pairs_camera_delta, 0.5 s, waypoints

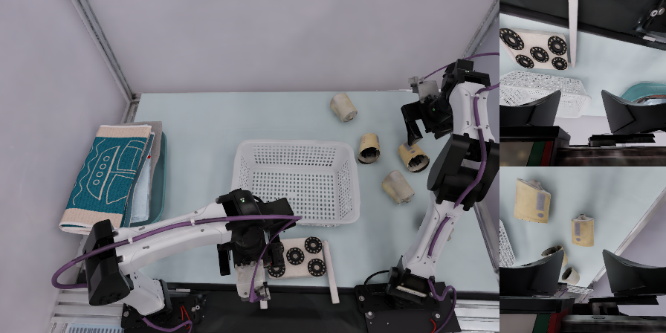R 508 -86 1005, -3 27 96, 96 -25 10, 82. L -2 185 833, 6 54 84, -99 15 -3, 88. Camera 959, -6 -53 -84

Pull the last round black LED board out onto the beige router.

R: position x=-1 y=-5 z=-4 rotation rx=+0.9 ry=-0.1 rz=-0.1 | L: position x=-6 y=-2 z=-1 rotation rx=+0.3 ry=-0.2 rz=+0.7 grip=+1
